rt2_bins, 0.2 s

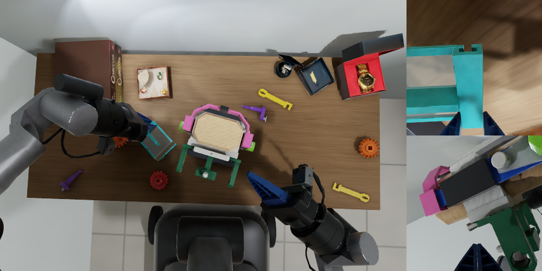R 243 -76 281, 61 75 27, -23 49 -84, 0. L 374 184 59, -3 -42 -91, 68 66 -33, 17. Camera 292 5 858, 6 4 -100, 1 -100 -4

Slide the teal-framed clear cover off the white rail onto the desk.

0 128 128 128 128 128 128 255 126 127 125 128 130 127 246
